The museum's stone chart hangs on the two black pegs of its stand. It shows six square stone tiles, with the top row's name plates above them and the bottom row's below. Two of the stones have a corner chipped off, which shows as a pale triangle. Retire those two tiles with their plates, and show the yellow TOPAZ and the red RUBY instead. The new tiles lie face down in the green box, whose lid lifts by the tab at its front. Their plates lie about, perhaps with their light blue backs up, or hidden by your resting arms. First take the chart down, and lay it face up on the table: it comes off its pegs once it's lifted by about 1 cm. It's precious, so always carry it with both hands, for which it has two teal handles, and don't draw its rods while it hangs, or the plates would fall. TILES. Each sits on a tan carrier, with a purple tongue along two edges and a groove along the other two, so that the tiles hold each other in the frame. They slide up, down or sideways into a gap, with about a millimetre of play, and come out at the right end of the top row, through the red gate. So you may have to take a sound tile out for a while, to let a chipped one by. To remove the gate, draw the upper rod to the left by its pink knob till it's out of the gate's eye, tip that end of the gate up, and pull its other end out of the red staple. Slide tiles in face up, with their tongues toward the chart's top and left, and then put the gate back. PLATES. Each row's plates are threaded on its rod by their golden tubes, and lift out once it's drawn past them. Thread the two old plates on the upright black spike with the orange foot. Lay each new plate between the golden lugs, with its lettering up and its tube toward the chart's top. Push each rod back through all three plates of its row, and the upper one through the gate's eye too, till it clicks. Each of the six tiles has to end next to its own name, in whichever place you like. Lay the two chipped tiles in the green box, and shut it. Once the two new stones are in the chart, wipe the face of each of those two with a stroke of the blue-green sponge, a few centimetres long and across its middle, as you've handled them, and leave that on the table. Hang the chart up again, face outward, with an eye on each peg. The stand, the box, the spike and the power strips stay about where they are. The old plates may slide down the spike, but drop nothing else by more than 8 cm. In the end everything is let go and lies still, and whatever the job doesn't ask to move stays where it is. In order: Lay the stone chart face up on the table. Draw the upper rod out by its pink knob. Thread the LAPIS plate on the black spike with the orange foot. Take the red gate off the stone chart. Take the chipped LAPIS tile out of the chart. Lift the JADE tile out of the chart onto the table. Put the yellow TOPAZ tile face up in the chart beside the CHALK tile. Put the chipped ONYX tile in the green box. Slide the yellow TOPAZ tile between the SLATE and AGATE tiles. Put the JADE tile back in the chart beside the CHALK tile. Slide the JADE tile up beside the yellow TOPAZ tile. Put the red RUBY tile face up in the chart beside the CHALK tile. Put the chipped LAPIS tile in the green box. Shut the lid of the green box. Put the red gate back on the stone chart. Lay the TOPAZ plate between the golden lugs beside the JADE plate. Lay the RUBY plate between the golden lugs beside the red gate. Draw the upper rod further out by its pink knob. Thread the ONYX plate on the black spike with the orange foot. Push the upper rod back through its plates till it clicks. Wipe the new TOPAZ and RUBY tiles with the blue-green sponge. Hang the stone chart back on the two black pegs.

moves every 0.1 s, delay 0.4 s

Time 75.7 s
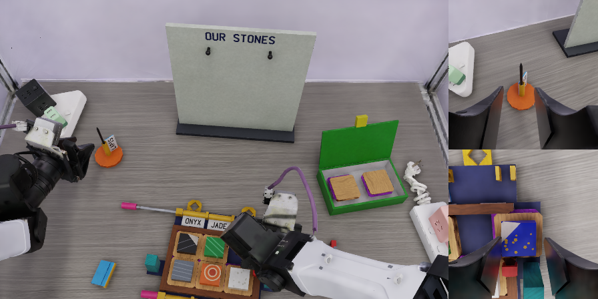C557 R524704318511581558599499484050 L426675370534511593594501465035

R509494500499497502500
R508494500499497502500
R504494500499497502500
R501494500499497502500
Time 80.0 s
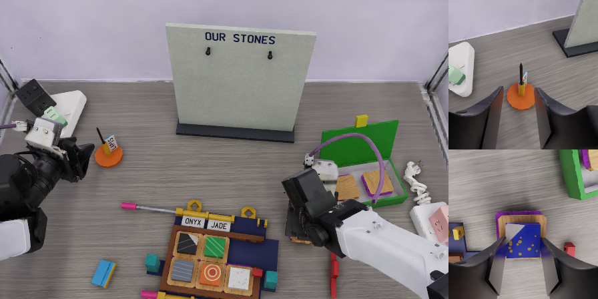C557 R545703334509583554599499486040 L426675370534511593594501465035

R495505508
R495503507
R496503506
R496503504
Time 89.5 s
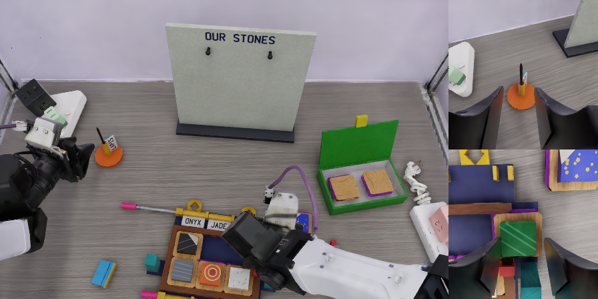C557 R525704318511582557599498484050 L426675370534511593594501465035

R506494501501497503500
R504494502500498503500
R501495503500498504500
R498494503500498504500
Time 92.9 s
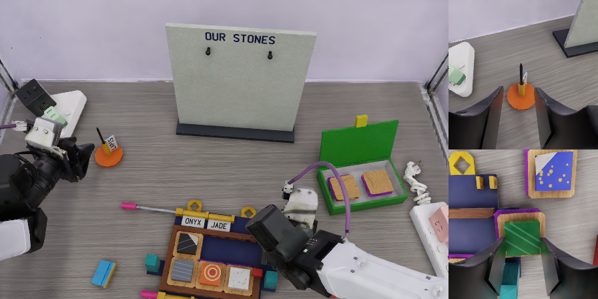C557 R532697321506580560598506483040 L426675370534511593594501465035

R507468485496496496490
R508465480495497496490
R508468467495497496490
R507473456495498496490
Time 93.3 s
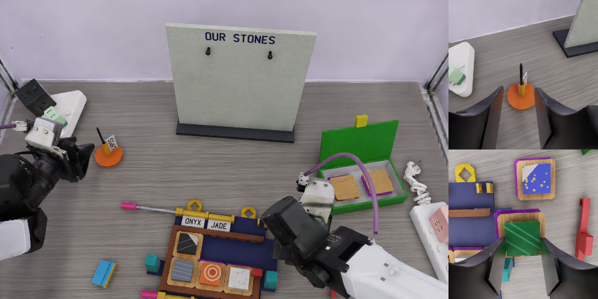C557 R535689320506580560599505484040 L426675370534511593594501465035

R507484451494498495490
R510498449495500494490
R512509452496502494490
R513517453497503494490
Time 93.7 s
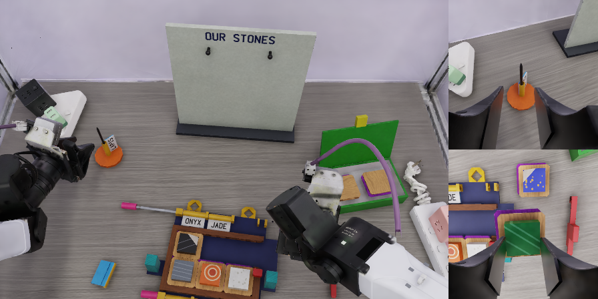C557 R535677313503580560599506487040 L426675370534511593594501465035

R516531456497503494490
R517540462497504493490
R517536473498504493490
R513535481499504494490
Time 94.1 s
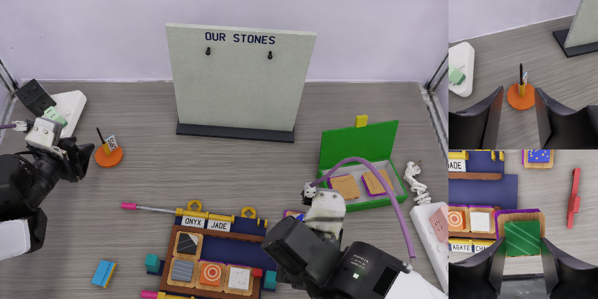C557 R533676300501581559599507490040 L426675370534511593594501465035

R511534487500504496490
R509538490501503496490
R508539492501502496490
R506532496501502496490
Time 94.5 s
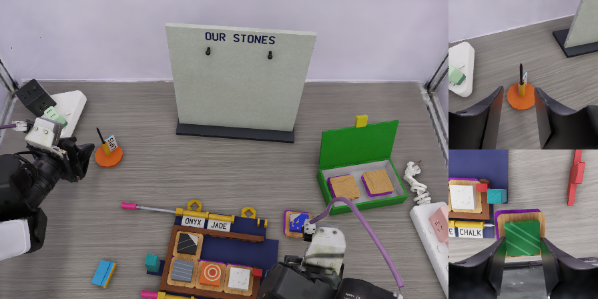C557 R535685291503583556599504489040 L426675370534511593594501465035

R506528498501501497490
R506524499502501497490
R507523499501500496490
R508521498501500495490
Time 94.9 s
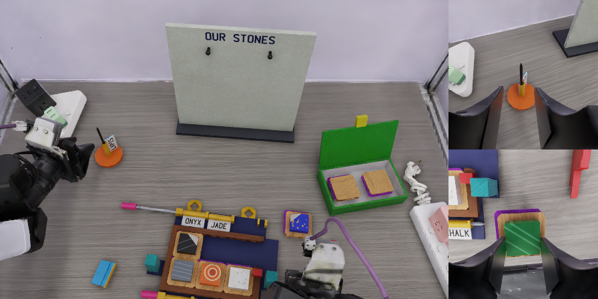C557 R536694289505583555599503487040 L426675370534511593594501465035

R509517498501500495490
R510513498501500495490
R511510498501500494490
R511512497500500494490
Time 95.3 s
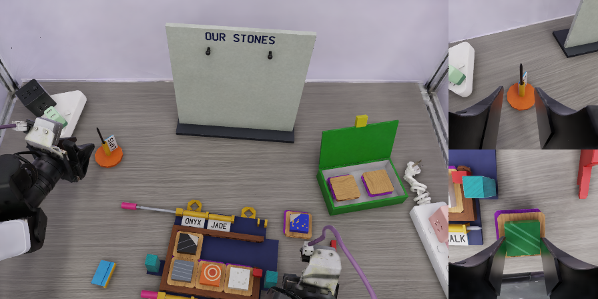C557 R535699289504583556599505486040 L426675370534511593594501465035

R513515497500500493490
R513518496500500493490
R514519496500500493490
R513516496500500493490
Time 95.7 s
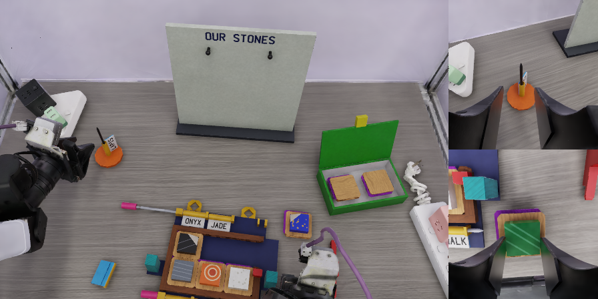C557 R534700289503582557599507486040 L426675370534511593594501465035

R512513497500500494490
R512510497500499494490
R513510497500499493490
R514510496500499493490
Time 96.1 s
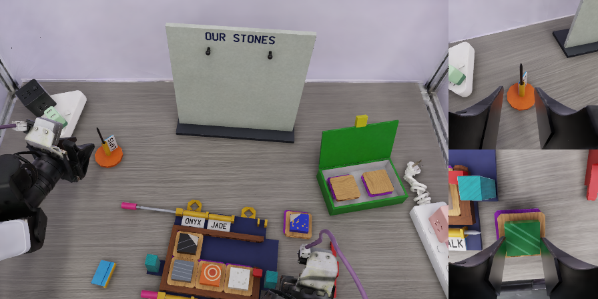C557 R534702289503583556599506486040 L426675370534511593594501465035

R514510496500499493490
R513509496500499493490
R509505497500499495490
R505502499500500497490
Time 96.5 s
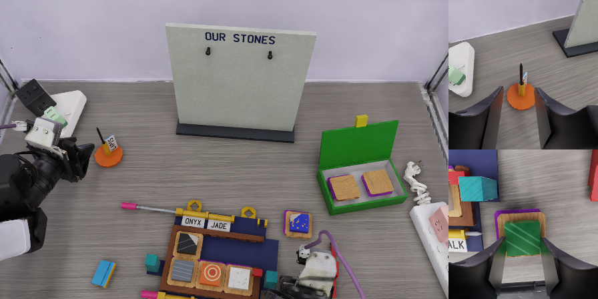C557 R534703289503582557599506485040 L426675370534511593594501465035

R505502499
R505502499
R505502499
R505502499
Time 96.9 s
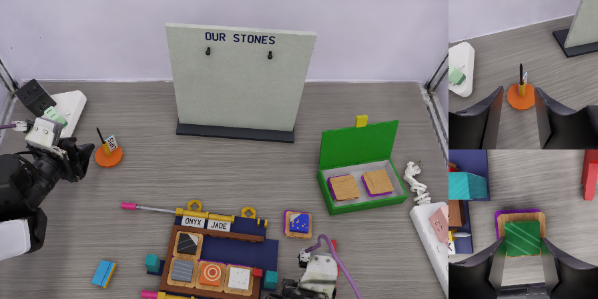C557 R536704289506582557599503486040 L426675370534511593594501465035

R505502499
R504502499
R504501499
R504501499
R503501499
R503501499
R503501499
R503501499
R502501499
R502501498
R501501498
R502501498
R501501498
R501501498
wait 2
R500501499499499500516
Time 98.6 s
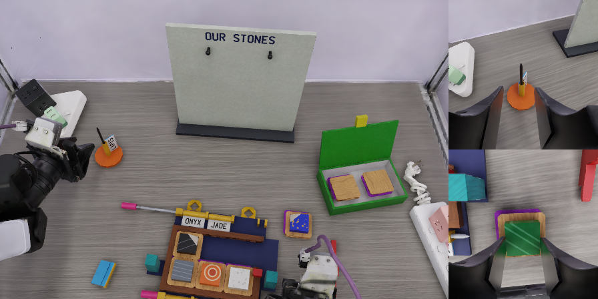C557 R537704289507581558599501486040 L426675370534511593594501465035

R500501499499499500516
R500501499499499500515
R494497501
R491496503501499504500
R490496503501500504500
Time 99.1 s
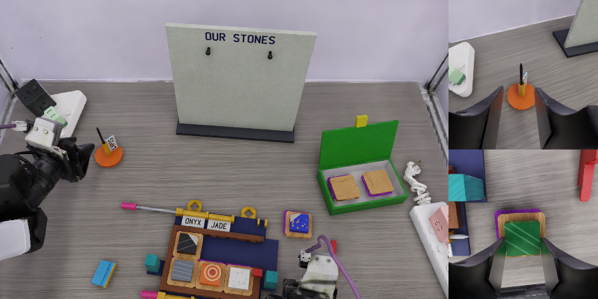C557 R539705288510582557599498486053 L426675370534511593594501465035

R491496503501500504500
R491487502501499504500
R492478502501500504500
R492471502501500503500
R491465504501500504500
R492469503501500504500
R495474502
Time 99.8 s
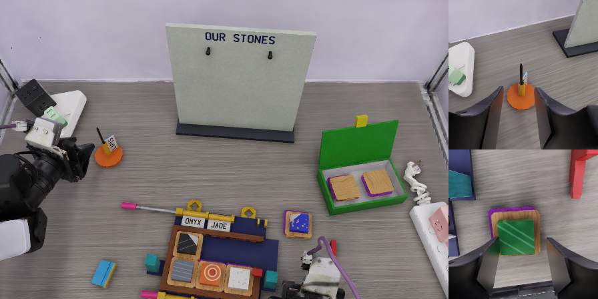C557 R540705287511582556599497486055 L426675370534511593594501465035

R502475513501498502500
R506473526502496502500
R507472533503496503500
R506474538504492503515
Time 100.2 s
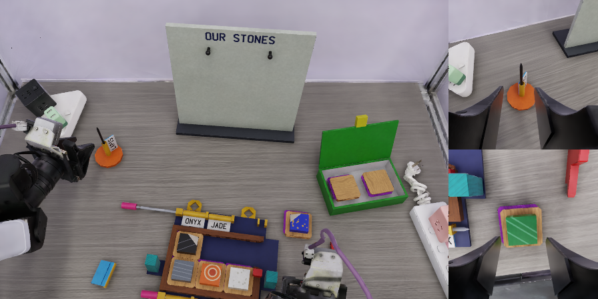C557 R539698288509582556599499486055 L426675370534511593594501465035

R503478542505489503515
R500481543505489504511
R500481548507488504500
R499481550508487505500
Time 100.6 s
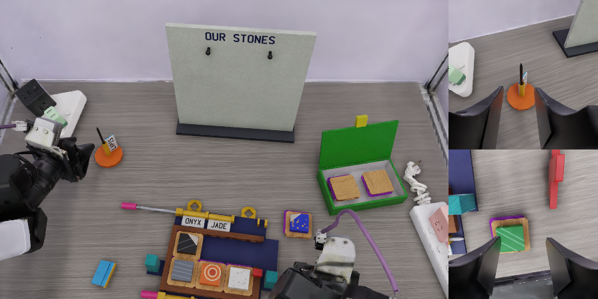C557 R545693294512583554599497484058 L426675370534511593594501465035

R499481554509487505500
R500481558509487505500
R500481560509487505500
R499481561510486505500
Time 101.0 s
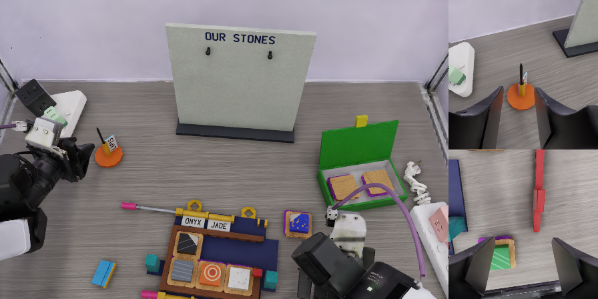C557 R551692303510584554599495489069 L426675370534511593594501465035

R500480563511486505500
R501480564512486505500
R502480564513487505500
R503480565513487505500
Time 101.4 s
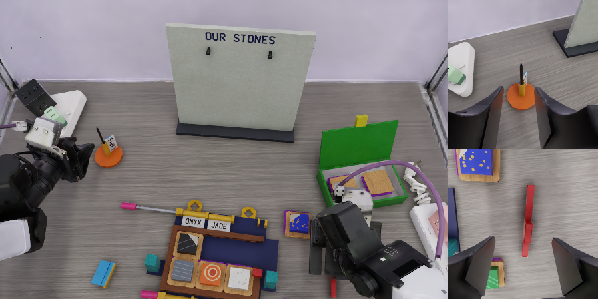C557 R557693317506585553600496495069 L426675370534511593594501465035

R504480565513487504500
R505480566513488504500
R507482566514488503500
R507483564514489503500
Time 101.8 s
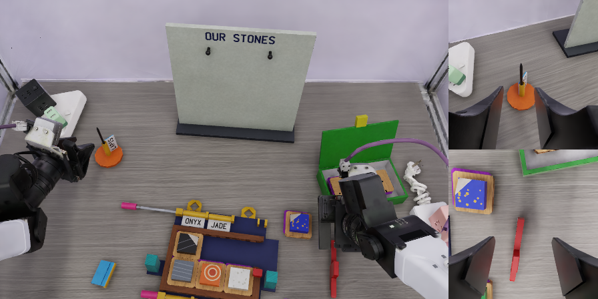C557 R562693328501584554600498501069 L426675370534511593594501465035

R506484560513489502500
R501482548513491502500
R499484543513492502500
R499486538512493502500
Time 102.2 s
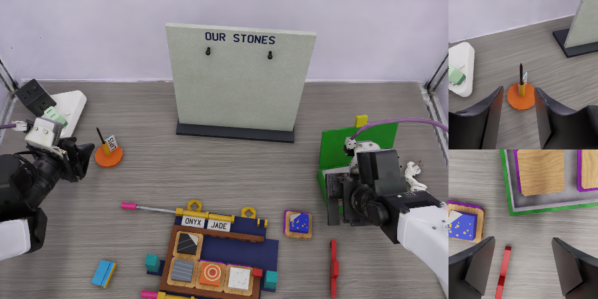C557 R567695342496584555600499509069 L426675370534511593594501465035

R500488539512494502500
R501488539512495502500
R500485535512496502500
R497484532512496502500
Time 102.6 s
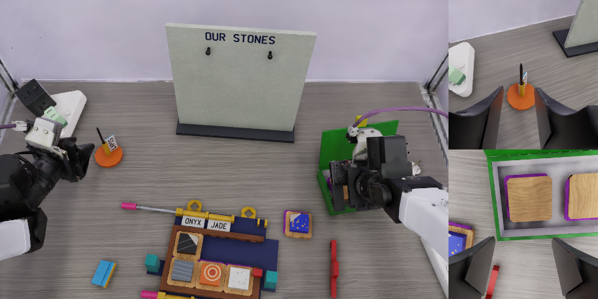C557 R569696348493583555599500514069 L426675370534511593594501465035

R496485529512497502500
R496487527512497502500
R496490525511498502500
R496492524511498502500
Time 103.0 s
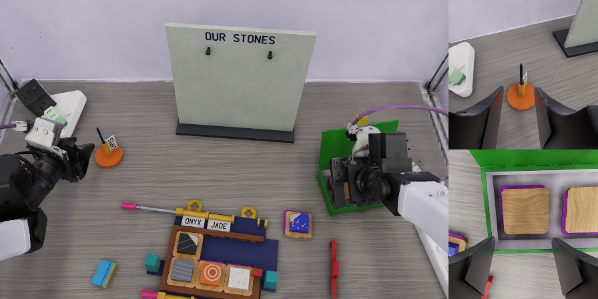C557 R570699351492583555599500515069 L426675370534511593594501465035

R496492521510498502500
R497491519509498502500
R497491517508498502500
R497491516508498502500
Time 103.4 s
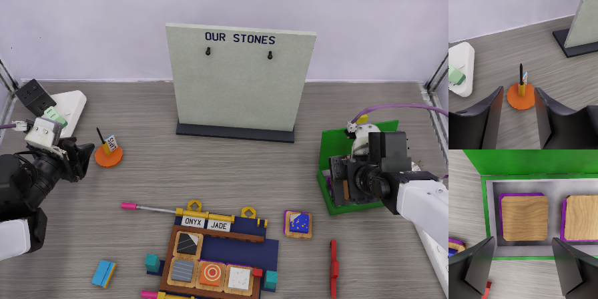C557 R570699353491582557599500516069 L426675370534511593594501465035

R497491515507498502500
R496490515508498502500
R497491514507498501500
R498492512506499501500
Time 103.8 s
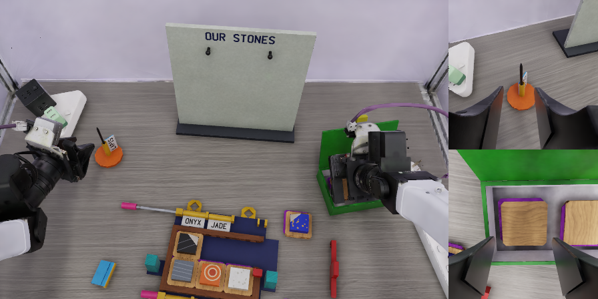C557 R570699354491581558599500516069 L426675370534511593594501465035

R499495508504499500500
R499497504
hold
hold
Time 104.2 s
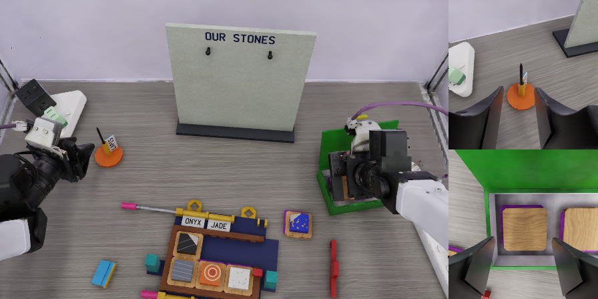C557 R570698357489578562598500518069 L426675370534511593594501465036

hold
hold
R501504502499501500500
R502507504498501501500
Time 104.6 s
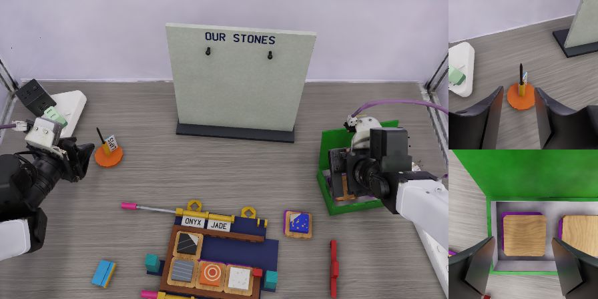C557 R569697358488576564598500518069 L426675370534511593594501465036

R502507504
R501502505
R500494506
R499491507
R499491507
R499491507
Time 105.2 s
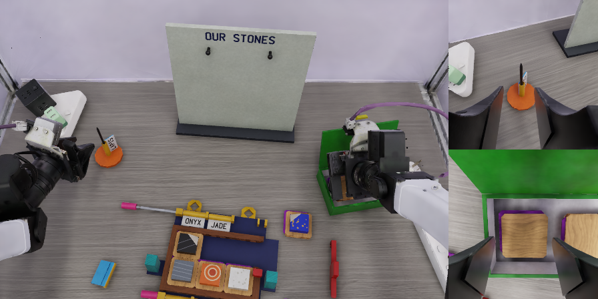C557 R570701357489579561598501518069 L426675370534511593594501465036

R500492506
R500495503
hold
hold
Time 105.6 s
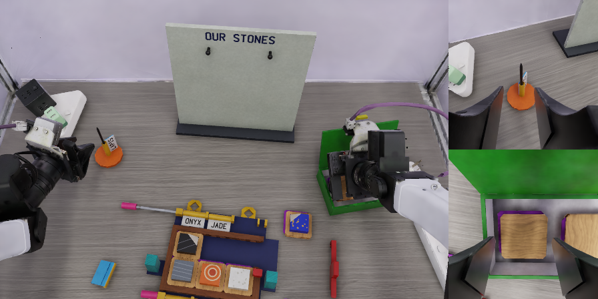C557 R570700359488578562598500518069 L426675370534511593594501465036

R500504499
R500508499
R500511499
R500511499
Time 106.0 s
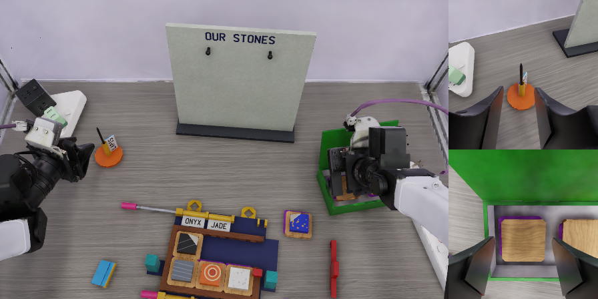C557 R570699360488577563598501518069 L426675370534511593594501465036

R500514498
R500516496
R500519495
R500520494
R500519493
R500517492
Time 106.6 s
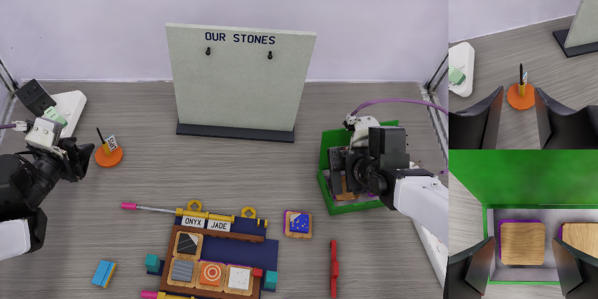C557 R570699361488576564598500518069 L426675370534511593594501465036

R500514492
R500513491
R500513491497500500460
R500512491497500500460
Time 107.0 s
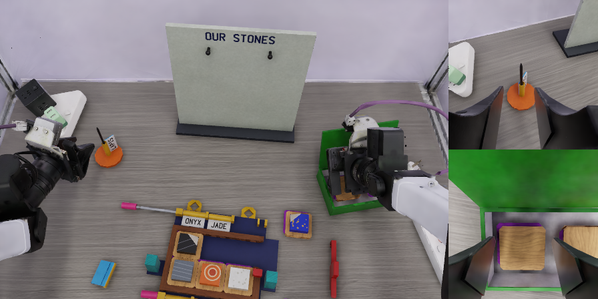C557 R570701362488576564598500518069 L426675370534511593594501465036

R500508495498500500460
R501508494498500499460
R501508494497500499460
R501508493497500499460
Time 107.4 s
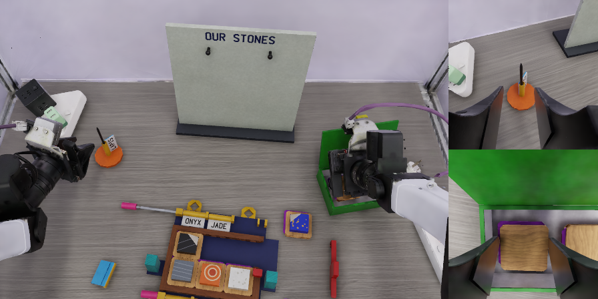C557 R569702361488576564598501518057 L426675370534511593594501465036

R502508493496501499490
R502508493496501499490
R502508493496501499490
R501508493496500499490
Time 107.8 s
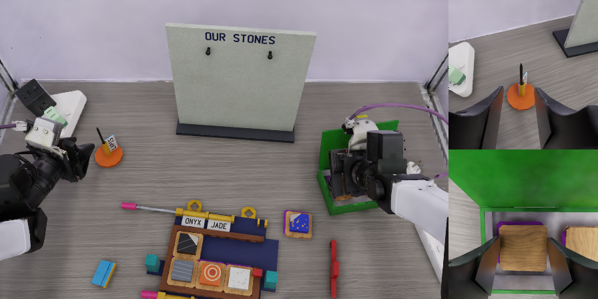C557 R569702361487575565598501518057 L426675370534511593594501465036

R501508493496500499490
R501508493496500499490
R501507493496500499490
R501507493497500499490
R501507493497500499490
R501507493497500499490
R502507493497501500490
R502507493496501500490
R502507493496501500490
R501507493496500499490
R500507493496500499490
R500507493496500499514
R501507493496500499509
R502507493496501499508
R501501498
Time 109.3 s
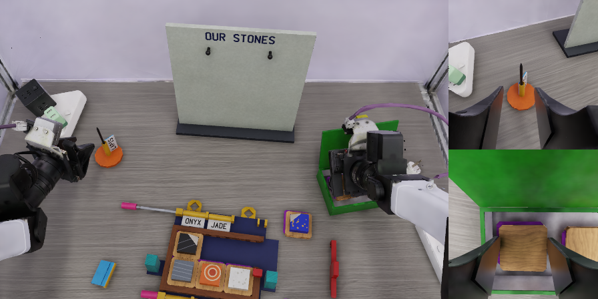C557 R569702361487575565598501518057 L426675370534511593594501465036

R497489506504499501500
R496488506504499501500
R496488506504499501500
R496489506504499501500
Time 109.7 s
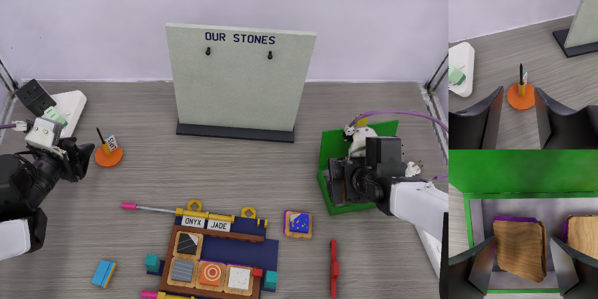C557 R571707358490579560599500516064 L426675370534511593594501465036

R496489506504499501500
R496489506504499501500
R496489506504499501500
R497489506504499501460
R497490507504499501460
R498490507504499501460
R500492507504500501460
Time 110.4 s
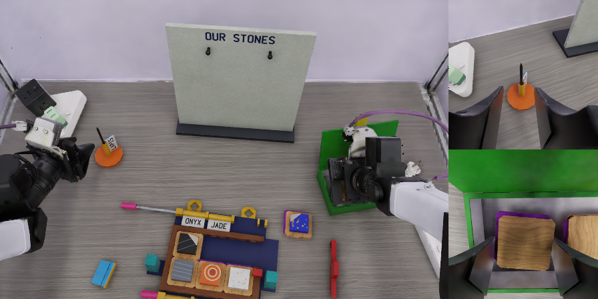C557 R571707358490579560599500516064 L426675370534511593594501465036

R501493507503500501460
R501495506
R501496506
R502496506
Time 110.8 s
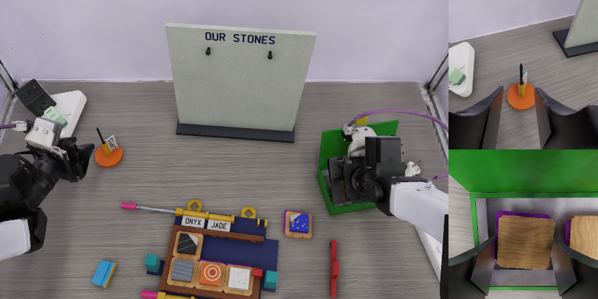C557 R570706358489579561598501518062 L426675370534511593594501465036

R502496506
R502497506
R502497505
R502497504
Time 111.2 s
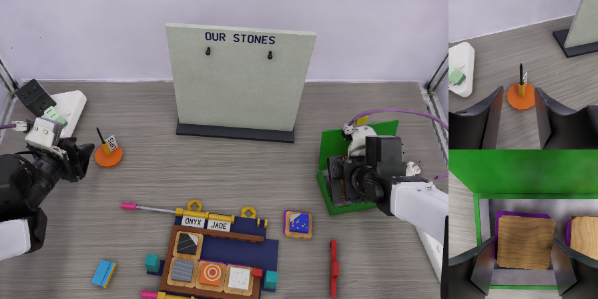C557 R570705358488578561598501518062 L426675370534511593594501465036

R501498503
R501499502
hold
hold
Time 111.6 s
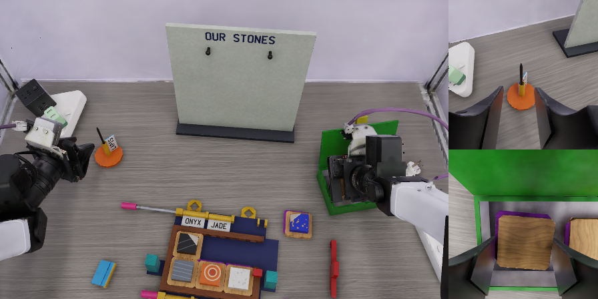C557 R570705359488578562598501518062 L426675370534511593594501465036

hold
hold
R500493500 L513494494499502495500
R500485499 L526488488498504491500
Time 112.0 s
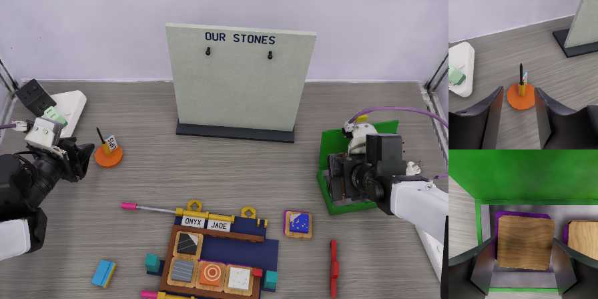C557 R570704359488577563598501518062 L426675370534511593594501465036

R500480499 L533485484498505487500
R500478496 L540481478497505484526
R500479494 L541481477496505482526
R500484492497500499490 L537484478496504482519
R501488491496500499490 L538484479496504482500
R501491490496500499490 L537484478495503482500
R502492490496501499490 L536483479496503482500
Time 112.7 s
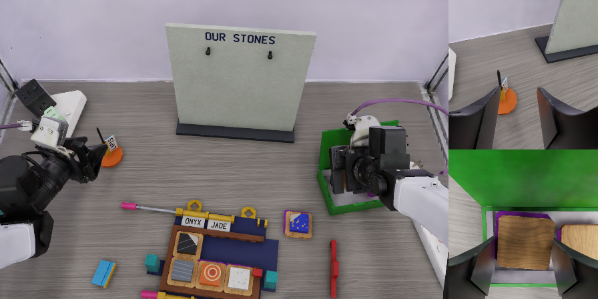C557 R570697362488575565598500518062 L437670366541508591591490460060

R496491490494501502490 L536479479497503482500
R492489491492501505490 L535480479497503481500
R489488491491502507490 L533482480496503482500
R482489489488502510490 L534480480497503481500
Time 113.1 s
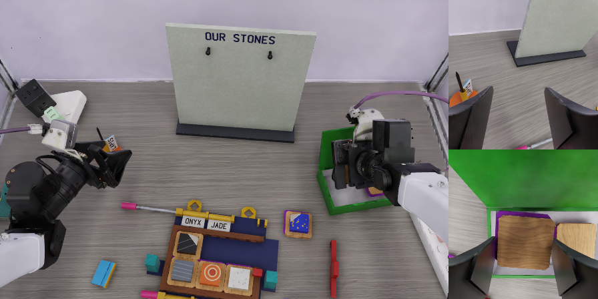C557 R570693361488575565598500518062 L449666360547505588586475455061

R477494484484502512490 L534478480497503481500
R475496483483502513490 L533479481498502482500
R470500481480501515490 L533479480497502481500
R467505479477501517490 L533478481497502481500
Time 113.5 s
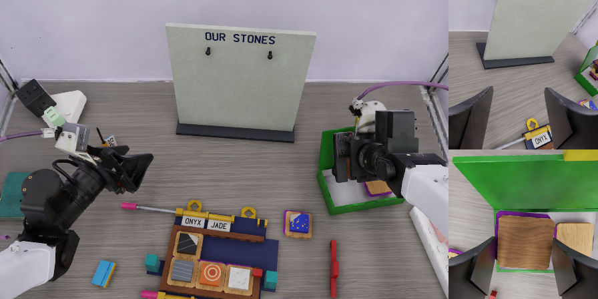C557 R568686362485576563599507516062 L463660354554499584577458451061

R471511478477501515490 L526481484498501483500
R467510477476501517490 L525480484498501484500
R464506476475502518490 L524480484498501484500
R460502477473502521490 L524481484498501484500
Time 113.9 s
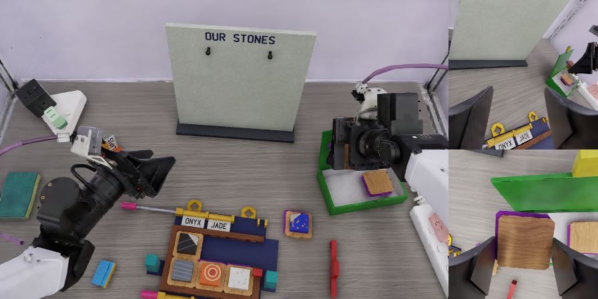C557 R561680363475578557597521513062 L475656349558494582566445449061

R457499477473502522490 L522481485499501485500
R457500475472502523490 L511485491500500489500
R456500474471502523490 L502489496500498492500
R456499474470501523490 L497493499500498495500
